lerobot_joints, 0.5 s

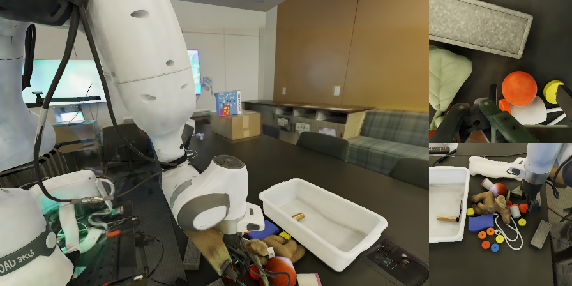R joints -38 35 18 -139 -28 171 -11, 446 -85 56, 0 10 -99, -27 96 10, 66. Camera 277 -432 553, 38 88 -30, 91 -41 -5
{"j1.pos": -37.5, "j2.pos": 34.9, "j3.pos": 17.8, "j4.pos": -138.9, "j5.pos": -27.7, "j6.pos": 170.5, "j7.pos": -11.2, "grip.pos": 79}

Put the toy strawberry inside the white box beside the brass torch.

{"j1.pos": -31.1, "j2.pos": 39.6, "j3.pos": 12.3, "j4.pos": -135.4, "j5.pos": -29.0, "j6.pos": 173.0, "j7.pos": -8.1, "grip.pos": 78}
